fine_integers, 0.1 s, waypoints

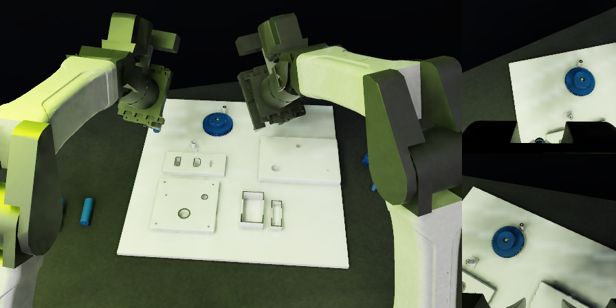R 486 -174 73, 60 10 -79, 18 -98 1, 45. L 508 36 89, 56 -28 -78, -46 -89 -1, 10. Camera -131 12 717, 65 -12 -75, -19 -98 0
48630,-17382,7270,-29156,-2738,-9991,4547,50804,3569,8920,27532,-6705,9625,1031

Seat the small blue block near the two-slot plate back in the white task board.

47783,-20453,9401,-28624,-2776,-10876,4655,50303,776,8025,27813,-6297,9206,0
